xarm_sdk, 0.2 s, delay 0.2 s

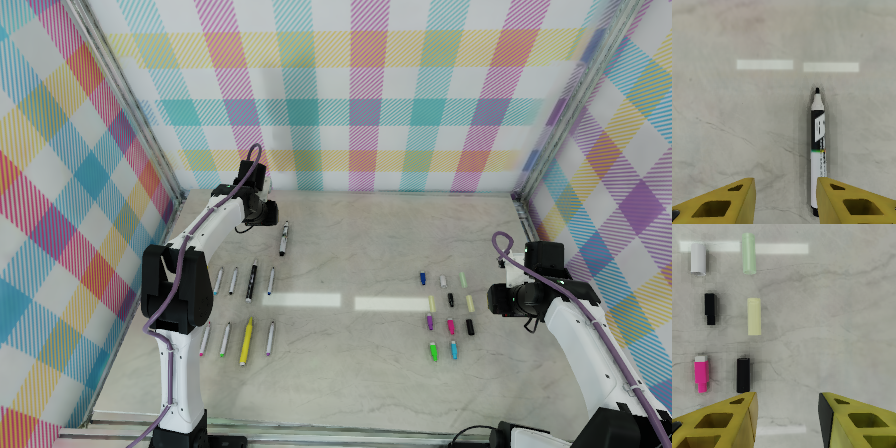R 296 -351 139, 43 -6 -90, -1 -100 6, 30. L 552 233 121, 52 -1 -85, 1 -100 2, 30. Camera -80 4 868, 63 3 -77, 3 -100 -2
right.set_servo_cartesian([295.6, -351.5, 138.8, 176.3, -25.7, 1.0])
right.set_gripper_position(273)
left.set_servo_cartesian([551.7, 232.7, 121.2, 178.9, -31.5, 1.1])
left.set_gripper_position(272)

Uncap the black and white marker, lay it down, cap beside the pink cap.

right.set_servo_cartesian([294.9, -351.5, 138.5, 176.3, -25.5, 0.9])
right.set_gripper_position(276)
left.set_servo_cartesian([551.5, 229.8, 132.5, 178.3, -32.5, 0.9])
left.set_gripper_position(276)
